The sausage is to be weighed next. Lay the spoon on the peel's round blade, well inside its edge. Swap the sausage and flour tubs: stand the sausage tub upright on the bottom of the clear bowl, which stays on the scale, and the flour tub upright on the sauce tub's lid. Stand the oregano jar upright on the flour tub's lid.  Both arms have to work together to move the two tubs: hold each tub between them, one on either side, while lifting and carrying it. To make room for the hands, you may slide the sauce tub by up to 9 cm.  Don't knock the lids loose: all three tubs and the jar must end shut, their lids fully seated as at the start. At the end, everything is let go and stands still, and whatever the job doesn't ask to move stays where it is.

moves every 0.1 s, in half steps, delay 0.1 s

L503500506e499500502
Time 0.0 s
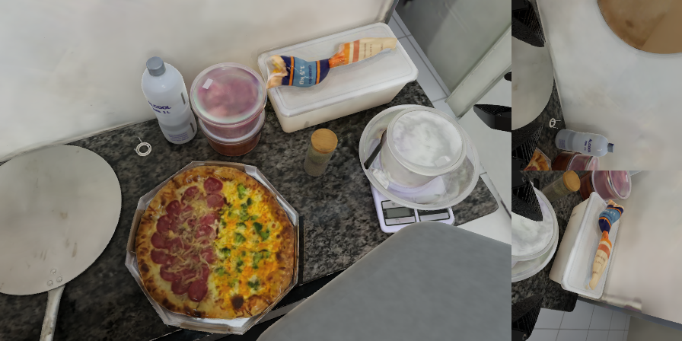C565 R596626347446558561575501566093e625638253 L390626275504527596600501496093e451653192

L511496525503504499500e499500506
L525492552508510498500e496500514
L540488579512516495500e494500522
L557486601513520494500e490500529
L576480619515524490500e490500533
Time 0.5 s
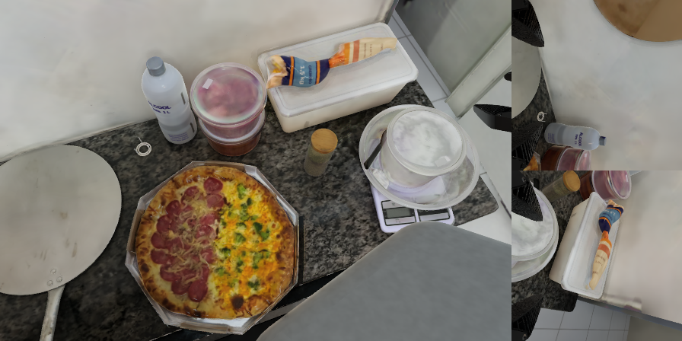C565 R596626347446558561575501566093e625638253 L395624287511520597599499489093e451653195

L598476629516526489500e489498538
L616474635515528486500e489498542
L639474635514530485500e490496545
L658474630510532483500e491496548
L678478620508532479500e492494549
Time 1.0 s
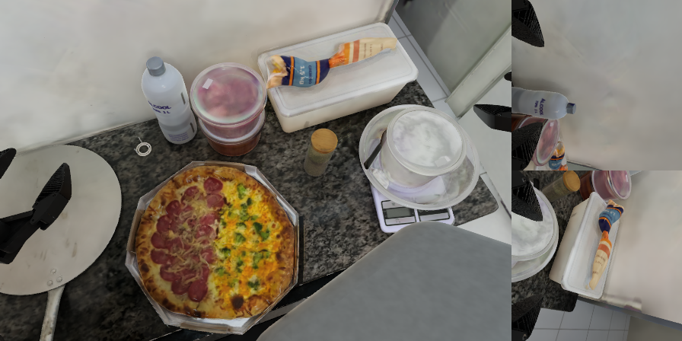C565 R596626347446558561575501566093e625638253 L423618320534505594594489467093e448652205

L690482607503532479500e493492547
L700494589496532479500e493492547
L707504570491532481500e493490547
L707518550485530482500e495490544
L702532530481528484500e497490540
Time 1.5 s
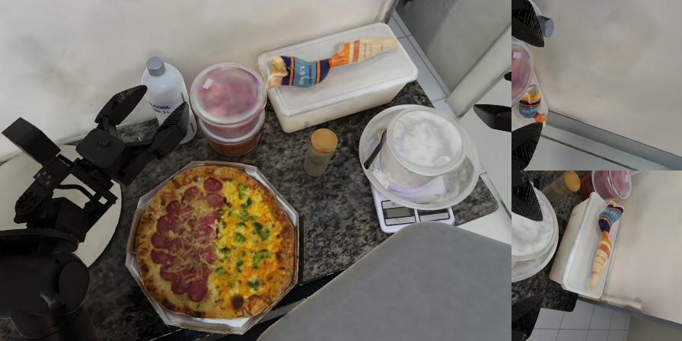C565 R596626347446558561575501566093e625638253 L470615343556497583579471445093e447650216

L695544512477528489500e497490537
L681558495472526493500e496488535
L664564480471522497500e496490530
L643570470472518500500e498492524
L621570464475516504500e498492520
